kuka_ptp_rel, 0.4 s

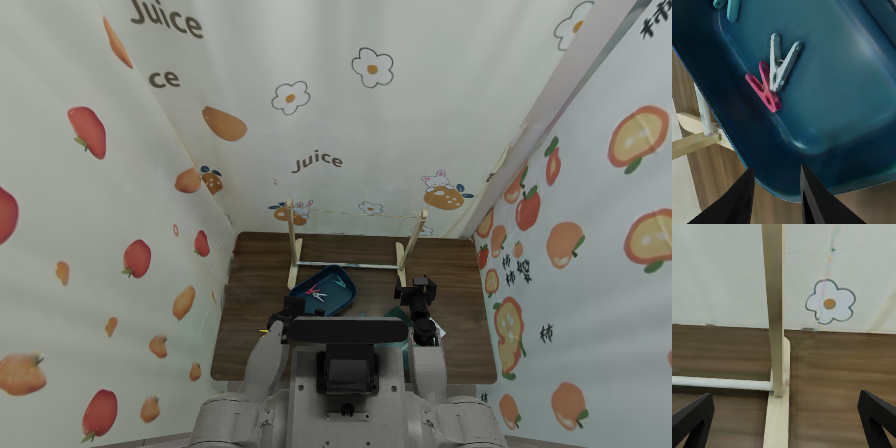R joints 31 -4 -2 126 -3 -26 1, 450 -234 159, 94 2 -34, 3 -100 1, 89. L joints -26 16 -11 -131 -79 11 66, 371 158 103, 54 -14 -83, -83 9 -56, 29. Camera 45 13 1304, 47 2 -88, 2 -100 -1

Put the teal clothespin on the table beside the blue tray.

R: GRIP(88.8)
L: PTP_REL {A1 7.06, A2 -0.32, A3 -3.48, A4 4.14, A5 1.84, A6 -3.90, A7 1.91}
L: GRIP(29.5)
